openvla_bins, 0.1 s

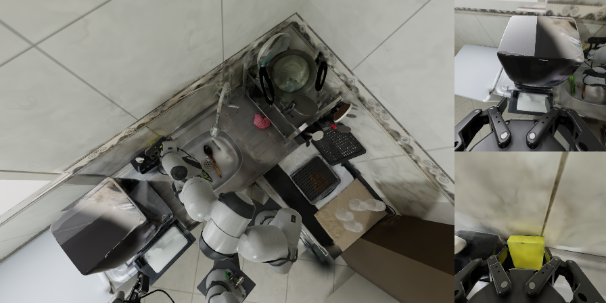R -381 -37 1092, -51 -37 77, 70 -71 12, 90. L -348 475 703, -40 -17 90, 65 -74 15, 90. Camera 1315, 0 -16 -99

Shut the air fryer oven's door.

128 128 128 128 128 128 255 128 128 128 128 128 128 255
